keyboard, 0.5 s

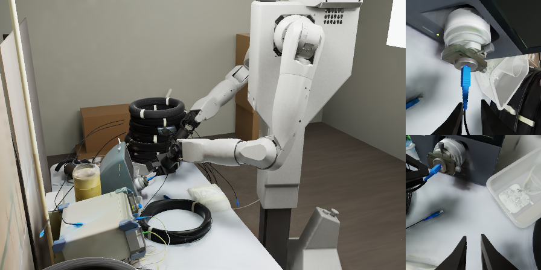R -167 760 1794, -57 77 -30, -47 0 88, 15. L -215 798 1674, -57 71 41, -44 -68 58, 18. Base. Camera 935, 0 34 94, 100 0 0

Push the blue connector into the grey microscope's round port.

R> z2 L> d27 r71 s23 j1
